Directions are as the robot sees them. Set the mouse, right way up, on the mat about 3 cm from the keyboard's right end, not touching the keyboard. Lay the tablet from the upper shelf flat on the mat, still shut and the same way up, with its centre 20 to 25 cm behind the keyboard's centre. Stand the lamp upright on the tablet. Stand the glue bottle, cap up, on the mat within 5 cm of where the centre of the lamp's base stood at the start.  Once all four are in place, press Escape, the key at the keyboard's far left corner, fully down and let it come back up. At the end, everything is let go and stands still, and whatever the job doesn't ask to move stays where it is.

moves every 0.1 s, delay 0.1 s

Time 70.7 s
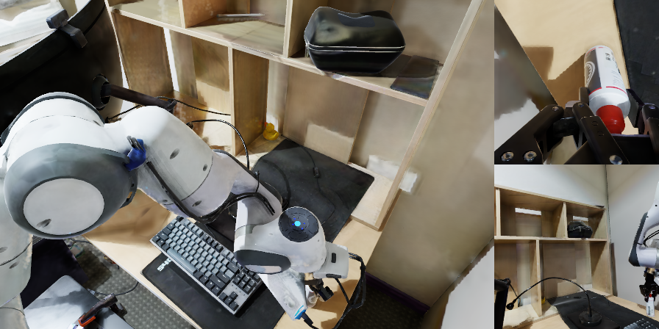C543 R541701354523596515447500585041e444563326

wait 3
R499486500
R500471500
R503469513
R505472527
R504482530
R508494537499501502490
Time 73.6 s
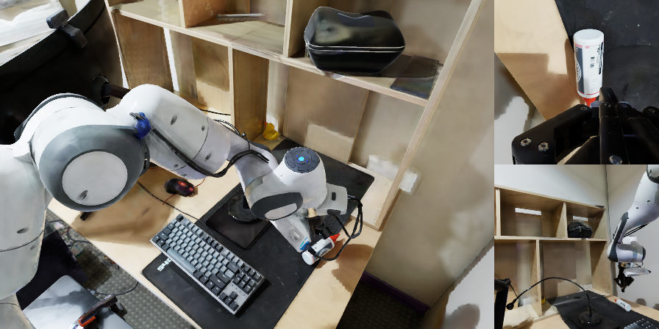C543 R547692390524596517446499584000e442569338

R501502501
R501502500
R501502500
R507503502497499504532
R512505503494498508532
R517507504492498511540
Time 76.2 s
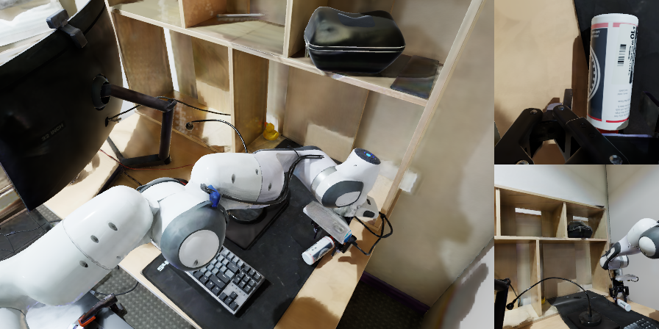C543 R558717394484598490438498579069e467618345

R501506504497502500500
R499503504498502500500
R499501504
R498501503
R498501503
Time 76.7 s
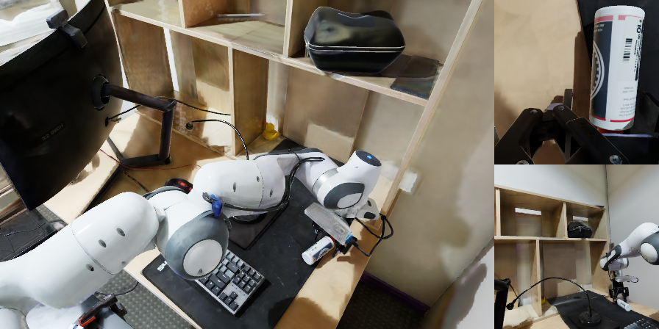C543 R559718394484598490439498579069e468623344

R498501503
R499501502
hold
hold
hold
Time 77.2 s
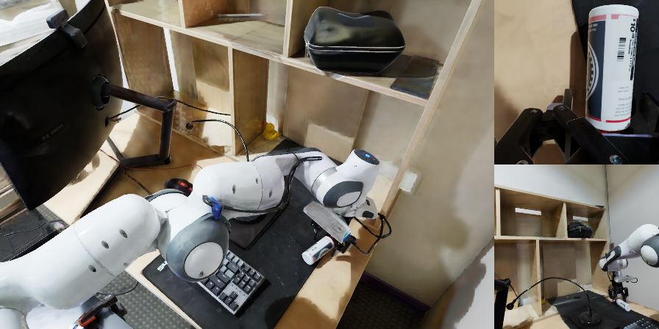C543 R559719395484598489440499580069e468625344

hold
hold
R501497500499500500488
R501494500499500500488
R502495501500500500460
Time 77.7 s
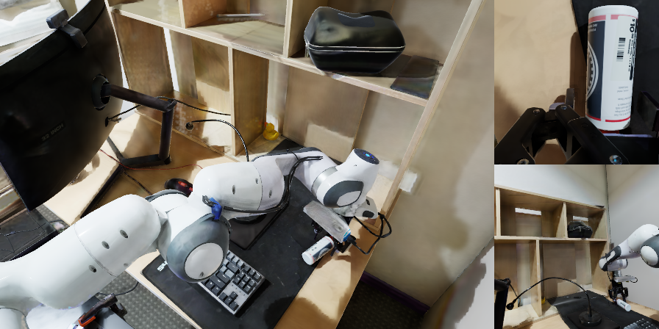C543 R558718395484598488440500580061e468626344

R502498501500500500460
R501500500500500500460
R501502501500500500460e500501500
R501502501500500499460
R501502501500500500460e499498501
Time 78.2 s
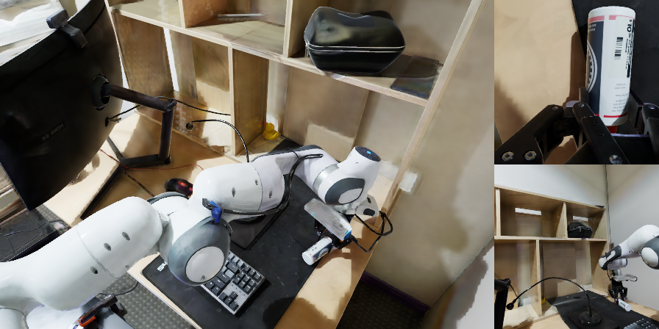C543 R559717395484598488440500580040e469627343

R500502501501500500460
R500502501e499497502
R500502501
R500502501
R500502501
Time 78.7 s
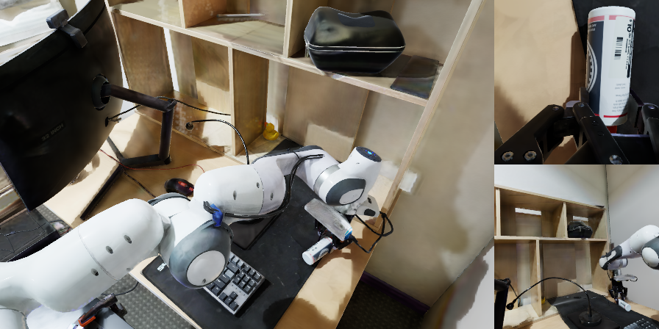C543 R559717395483598488440500580040e469627343

R497488499
R494473498
R490459494503497498490
R486446491506495498490
R482446487512492496490
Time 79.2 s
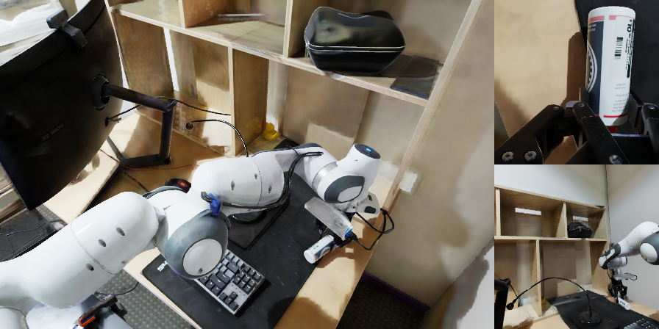C543 R560714395487599489440501580040e467620344

R476451485517490495490
R469464482520488494490
R456483476520487496490
R448500474520486498490
R447506477520486497490
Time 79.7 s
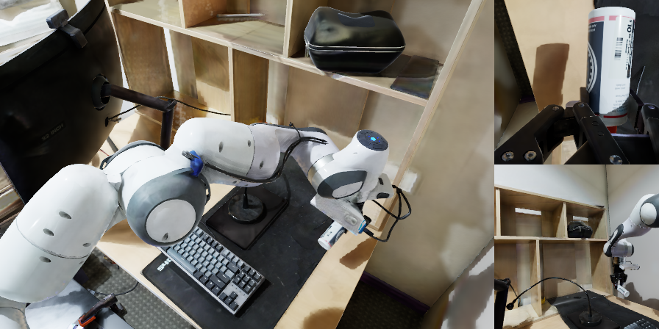C543 R566695396502599512430493571040e461592341

R456497485521485494490
R466482494522485490490
R471474499523485489490
R475471500523485488490
R477473501523485487490
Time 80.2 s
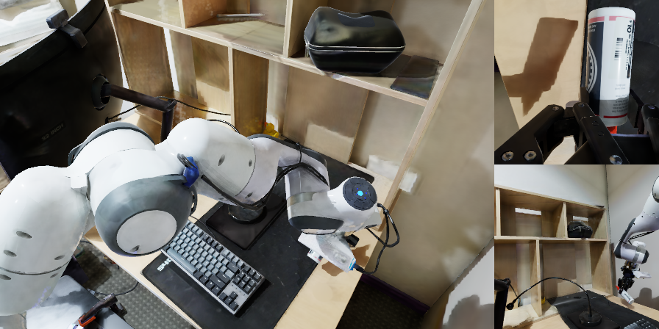C543 R557698391506592539419481556040e459579330

R480475501522485486490
R481478503522485486490
R482479504521485485490
R484481506521485485490
R484483508522485485490
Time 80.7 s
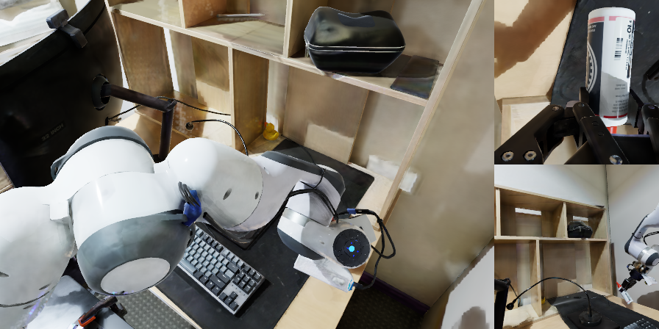C543 R553694391509575565409479537040e461575317

R485485510523484485490
R487488511523484485490
R490492510524485485490
R493494511524485485490e520524467
R496494511525486485490
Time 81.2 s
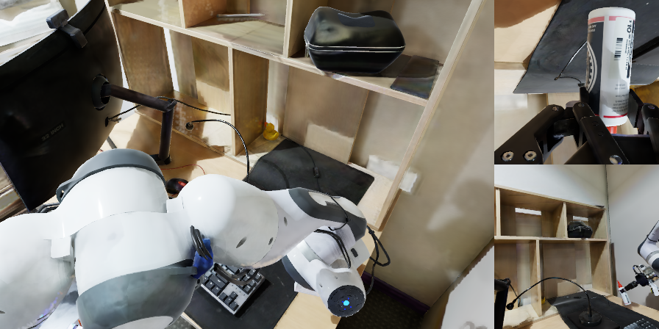C543 R549693392506554584402486517040e466578306

R500492511526486485490
R503493510522489487490
R505494510518492489490
R504495511514493491490
R503492512511494492490
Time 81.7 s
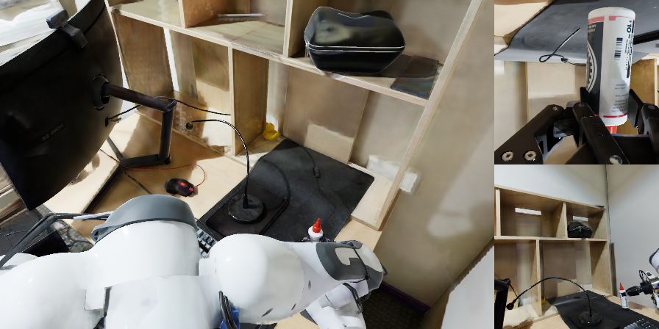C543 R548697392500531595400494502040e473588297

R502489511507495494490
R501487509505496495490
R500485507504497496490
R499485506503497496490
R498485505503497496490
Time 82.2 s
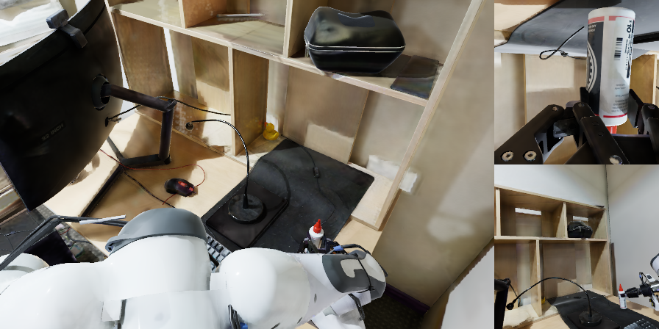C543 R549698394499526596400497500040e475593297

R498488504503497497490
R498492501502498498490
R498496500
R498499499
hold
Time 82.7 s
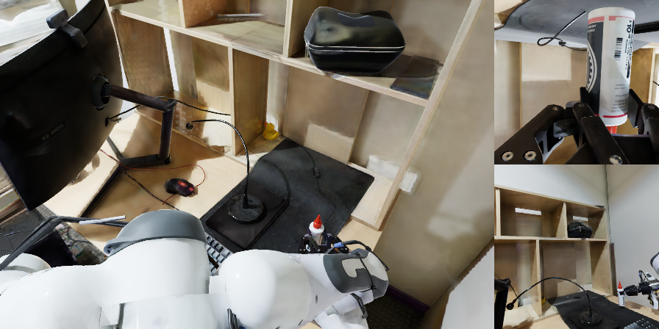C543 R549694395498523597400500498040e475593296

R498501500
R498501500
R498501500
R498501500
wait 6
R500504500
R500508500
R501511500
R501510500
R502512500
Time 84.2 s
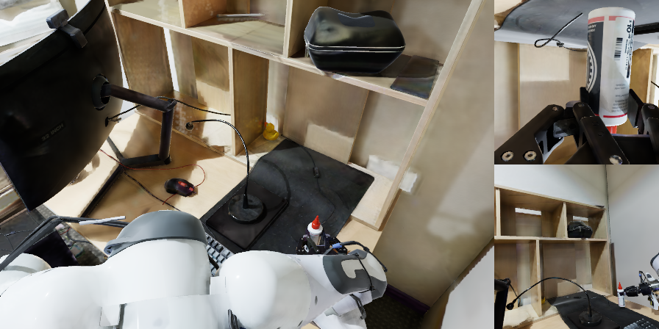C543 R547695395497523597400500497040e475593296

R503513499
R504514499
R505515499
R506513499
R507510500
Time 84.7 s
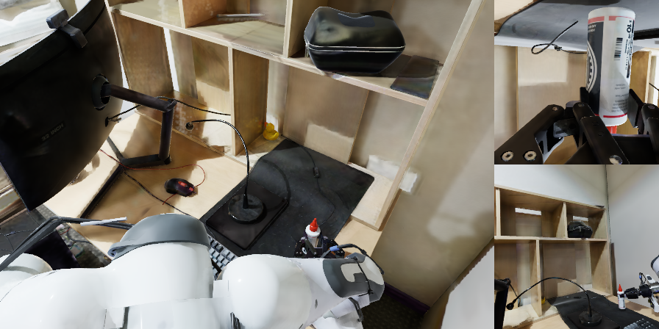C543 R546698395497523597400499497040e476595295

R508508500
R508506500
R507506500
R504505501
R502504502
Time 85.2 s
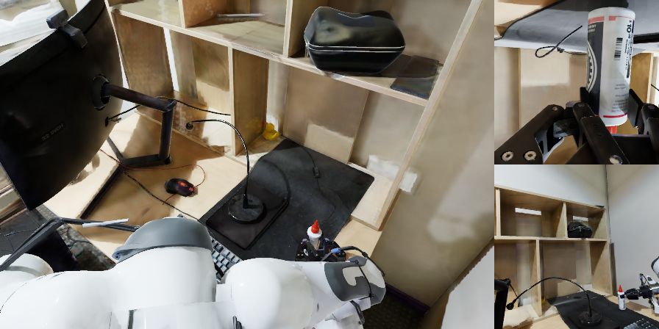C543 R548699394498523597400500498040e477596295

R500502502
R500501502
hold
hold
hold
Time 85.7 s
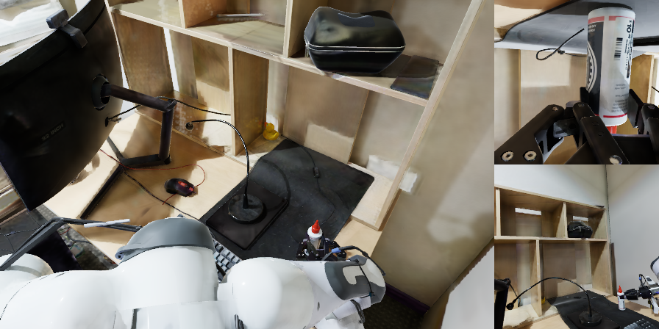C543 R548700395497523597400500497040e477597296

hold
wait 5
R499499499499500500532
R499499499499500500532
R499499499499500500532
R499499499499500500524
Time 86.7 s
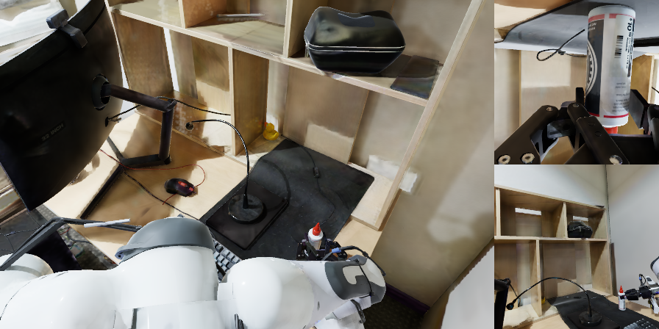C543 R548700395498523597400500497053e477597296

R498500500499500501515
R498500500500500501506
R497501500
R497501500
R498500500
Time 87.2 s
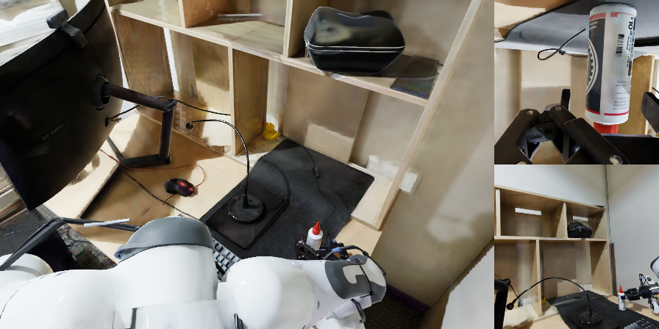C543 R549700395498524597400501497073e477597296

hold
hold
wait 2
R499495485
R499491471
R499490470
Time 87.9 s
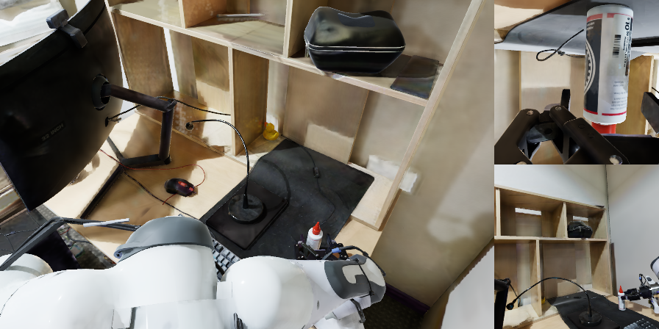C543 R548700394498524597400500498073e477596296

R498486462
R496483459
R495485466
R490484467501497499500
R484483467499496498500
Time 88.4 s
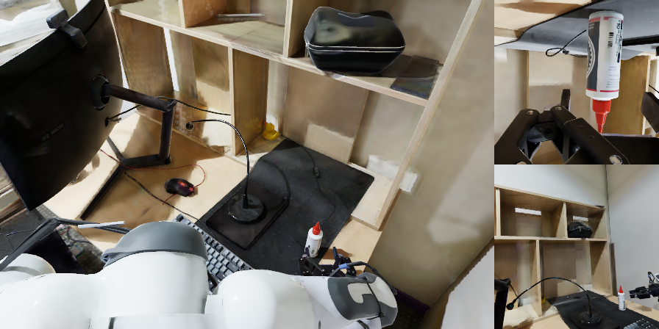C543 R550697380499525597400500498073e474591291

R472485484496494497500
R462487501493492495500
R454490516491490494500
R461494518492492493500
R462497522491492492500
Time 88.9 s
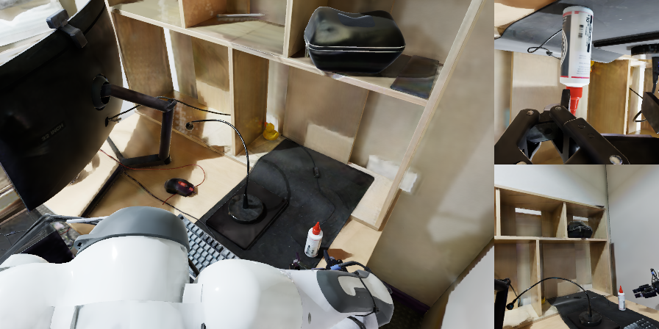C543 R540693377492532594400502491073e469583290

R462498523490492491500
R460499525490491490500
R468498520492492491500e485480510
R467498521492492491500
R467498522491491491500
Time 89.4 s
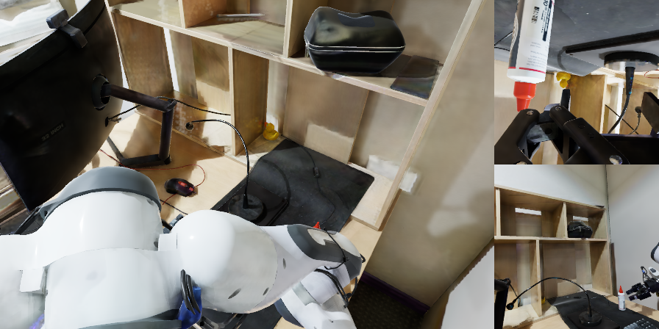C543 R527693385486544589402508481073e463574297

R463498525490490490500
R470498521492492492500
R469497523492492491506
R468497524491491491506
R465497527490490491505
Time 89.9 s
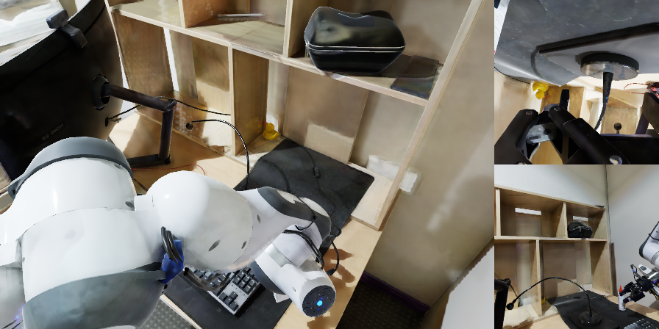C543 R515693393482555582405512471077e457568302

R472497522492492492500
R471496524492492493500
R469496525491492493500
R466497528490491493500
R472497524492493494500
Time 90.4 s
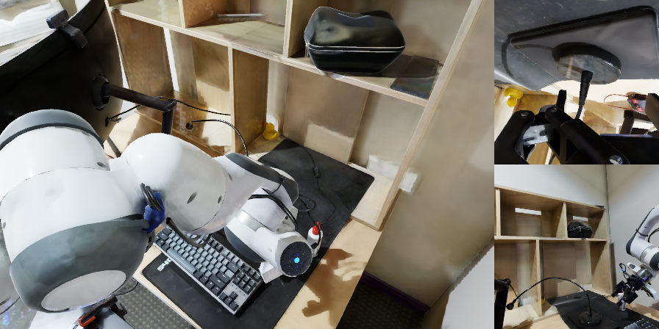C543 R503692402480566573410517460079e451563309

R471496526491493494500
R470496526491493494500
R467496530489492494500e484493517
R473496525492493495500
R472496527492493495507
